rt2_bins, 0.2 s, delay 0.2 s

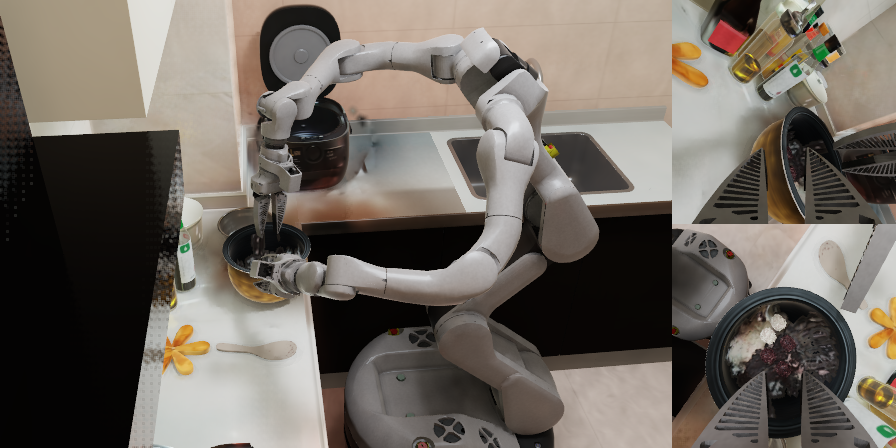R 544 -27 178, 13 12 -98, 81 56 17, 42. L 567 127 155, 41 -76 -50, -25 -62 74, 49. Camera 533 1569 1281, -9 -82 -56, -99 11 0

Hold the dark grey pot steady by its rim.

0 127 130 125 128 128 128 165 130 124 125 128 128 128 149
